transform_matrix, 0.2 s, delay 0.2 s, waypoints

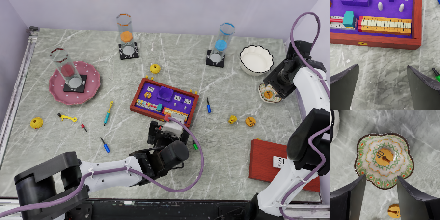R 451 -433 75, 34 -30 -89, -74 -68 -5, 46. L 271 -38 55, 86 -22 -46, -25 -97 0, 74. Camera 11 12 851, 40 -4 -92, 1 -100 5
right matrix: 0.585 -0.735 0.342 0.451 -0.671 -0.676 -0.305 -0.433 0.455 -0.051 -0.889 0.075; gripper: 0.046
left matrix: 0.448 -0.247 0.859 0.271 -0.116 -0.969 -0.218 -0.038 0.886 -0.002 -0.463 0.055; gripper: 0.074

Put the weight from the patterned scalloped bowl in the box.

right matrix: 0.564 -0.757 0.330 0.452 -0.665 -0.654 -0.362 -0.441 0.490 -0.015 -0.872 0.073
left matrix: 0.447 -0.245 0.860 0.271 -0.115 -0.970 -0.217 -0.038 0.887 -0.002 -0.461 0.056; gripper: 0.075
